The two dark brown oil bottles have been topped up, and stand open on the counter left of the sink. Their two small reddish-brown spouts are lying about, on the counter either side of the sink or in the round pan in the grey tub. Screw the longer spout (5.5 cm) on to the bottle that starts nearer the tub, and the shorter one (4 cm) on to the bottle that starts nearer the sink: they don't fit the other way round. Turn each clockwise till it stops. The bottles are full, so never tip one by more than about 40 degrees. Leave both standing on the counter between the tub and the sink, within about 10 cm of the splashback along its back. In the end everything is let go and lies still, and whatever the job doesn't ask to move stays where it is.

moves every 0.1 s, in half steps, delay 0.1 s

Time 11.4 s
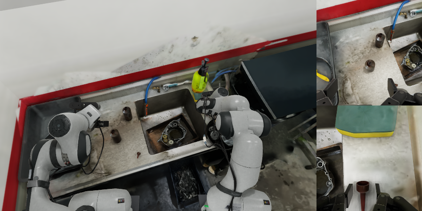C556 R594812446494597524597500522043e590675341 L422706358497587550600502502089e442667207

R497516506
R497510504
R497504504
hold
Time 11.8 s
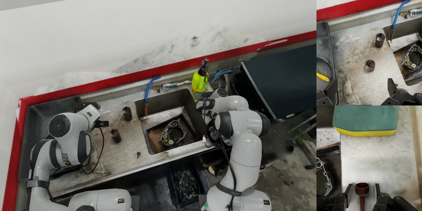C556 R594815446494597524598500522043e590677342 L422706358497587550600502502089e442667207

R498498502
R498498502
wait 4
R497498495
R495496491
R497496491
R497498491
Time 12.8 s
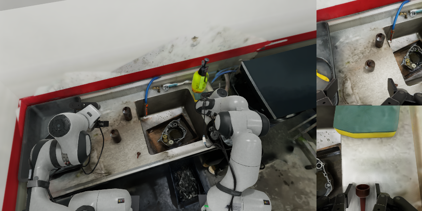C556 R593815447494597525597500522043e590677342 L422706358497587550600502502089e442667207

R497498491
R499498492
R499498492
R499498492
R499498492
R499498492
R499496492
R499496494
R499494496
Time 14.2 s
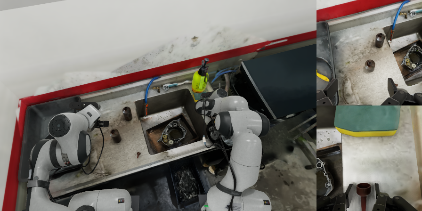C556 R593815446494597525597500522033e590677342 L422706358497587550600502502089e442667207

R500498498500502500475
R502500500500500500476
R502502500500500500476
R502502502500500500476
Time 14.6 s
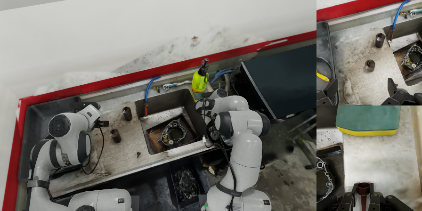C556 R593814445494597525598500522024e589676341 L422706358497587550600502502089e442667207

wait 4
R483460495498502502490
R461420489497504506490
R431396476489512518490
R407384460481518529490
R401400451476520534490
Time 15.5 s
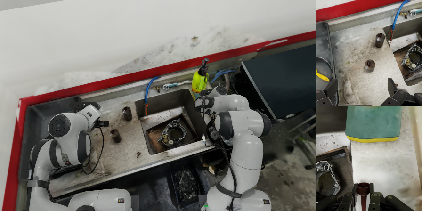C556 R588806446491597524598504518024e588672338 L422706358497587550600502502089e442667207

R403420451476520532490
R414442455479518531490
R416458459477518531490
R415464461477518531490
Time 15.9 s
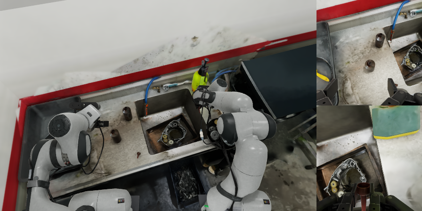C556 R574793440479597515598520507024e587664332 L422706358497587550600502502089e442667207

R417464466477516529490
R414460469477516529490
R412456471477518531490
R413454475477518531490
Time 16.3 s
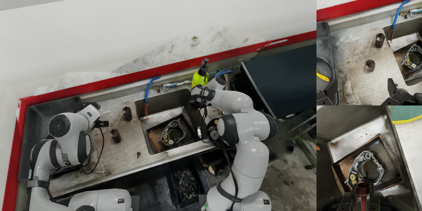C556 R561789434468595507595532496024e586662330 L422706358497587550600502502089e442667207

R411456477475518530490
R411456477473516530490
R412458479473516528490
R410460481473516528490
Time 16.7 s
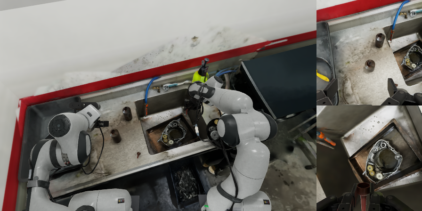C556 R548785429457590499589542483024e585661329 L422706358497587550600502502089e442667207

R408460480473516528490
R410462481473514528490
R408464482471514526490
R408466482471514526490
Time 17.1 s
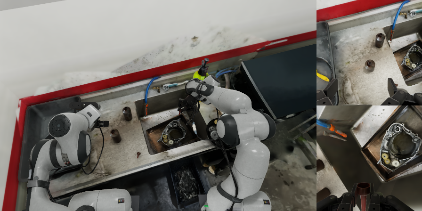C556 R535780424447584491582548470024e584661329 L422706358497587550600502502089e442667207

R409470487471514526490
R405472486469514525490
R403476488467514527490
R402480490467512525490
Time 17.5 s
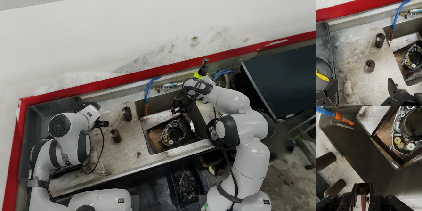C556 R523776418439577483575550457024e583661329 L422706358497587550600502502089e442667207

R400482491467512525490
R398482493465512525490
R400482493467510525490
R400482493465510525490
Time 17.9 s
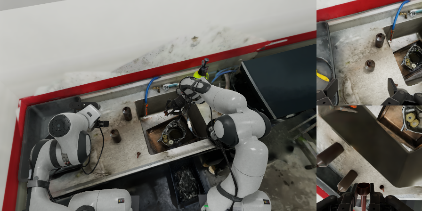C556 R510773413431568476567549444024e582663331 L422706358497587550600502502089e442667207

R398482493465508525490
R402482493466508523490
R400482493464508522490
R398482493464508522490
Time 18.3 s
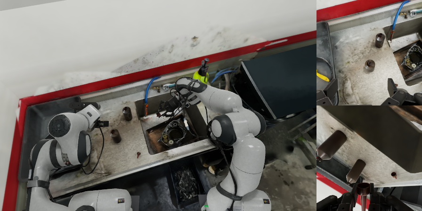C556 R496771408424558469561544434024e580667334 L422706358497587550600502502089e442667207

R400482493464508522490
R400482493464506522490
R400482493462506522490
R401482495464504522490
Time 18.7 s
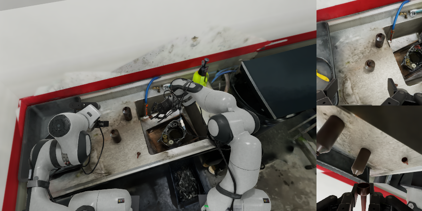C556 R483769403420546462556535425024e578671338 L422706358497587550600502502089e442667207

R401482495462504522490
R399482495462504522490
R401484495462504520490
R401486495462502520490
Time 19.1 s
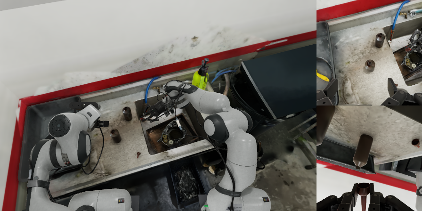C556 R469768398417534456553525419024e574677341 L422706358497587550600502502089e442667207

R400486493460502522490
R403484496462502522490
R403488496462502520490
R403490498464500520490
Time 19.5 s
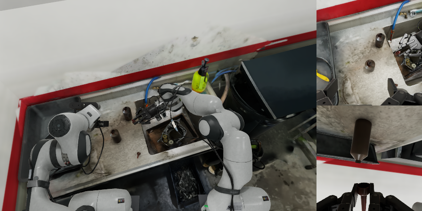C556 R456768393415521451552512415024e570685345 L422706358497587550600502502089e442667207

R403490498464500520490
R401492497471500517490
R401496497479502515490
R405498498485502514490
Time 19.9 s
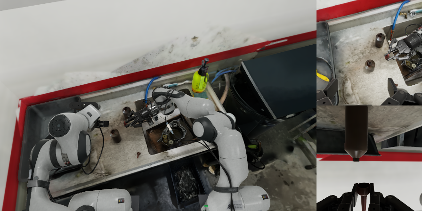C556 R442768387415510448553502415024e564694347 L422706358497587550600502502089e442667207

R424496505490504512490
R433502511492506509490
R444506517495508507490
R450508520495508507490
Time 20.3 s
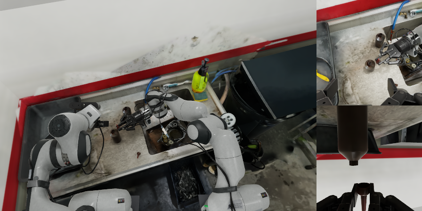C556 R432769382416507446555500416024e558699347 L422706358497587550600502502089e442667207

R454508521495508507490
R458506521495508507490
R463504524495508507490
R467502525495508507490
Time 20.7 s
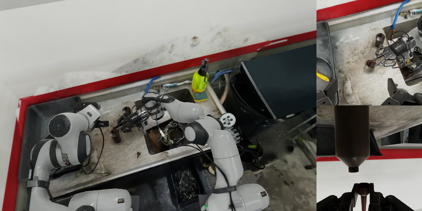C556 R427772380416507445555500416024e555702346 L422706358497587550600502502089e442667207

R469500527497508508490
R471500528497508508490
R469500525497508508490
R473500526495508507490
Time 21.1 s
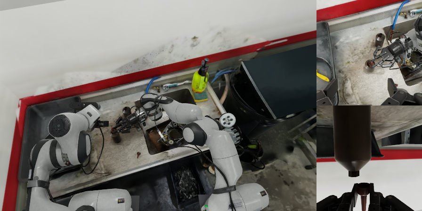C556 R424773379417507445555500416024e554703346 L422706358497587550600502502089e442667207

R479498529495508507490
R483496530495508507490
R486496532495510507490
R486494532495510507490
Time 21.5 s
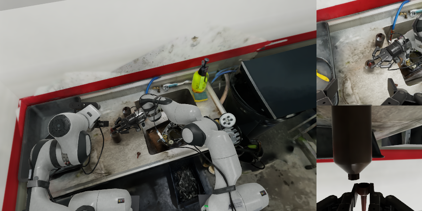C556 R423773379417507445555500416024e553705346 L422706358497587550600502502089e442667207

R487494530497508508490
R489494527497506508490
R494496521497504506490
R498498514
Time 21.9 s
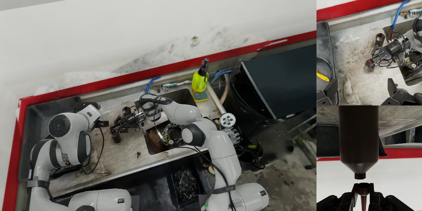C556 R421773382415504448552500415024e552707346 L422706358497587550600502502089e442667207

R501498506
R504496501
R503494496
R503494494
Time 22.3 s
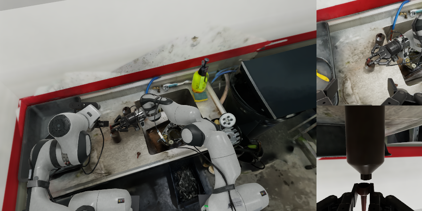C556 R421773384414502449551500414024e553709347 L422706358497587550600502502089e442667207

R503496492
R505498493
R505498493
R505498493
R505498493
R505500493
R505500495
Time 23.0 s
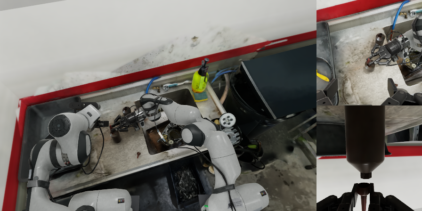C556 R420772383414502449551500414024e553709347 L422706358497587550600502502089e442667207

R505500495
R505500495
R507510493
R509518493503500496490
R509520495
R507522497
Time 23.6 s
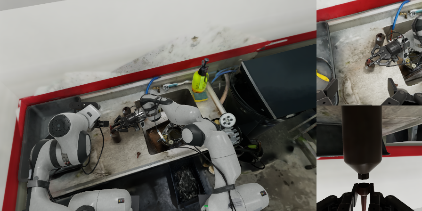C556 R421773382414502448552499414024e553709347 L422706358497587550600502502089e442667207

R504524501
R502520500
R500524502
R498526502
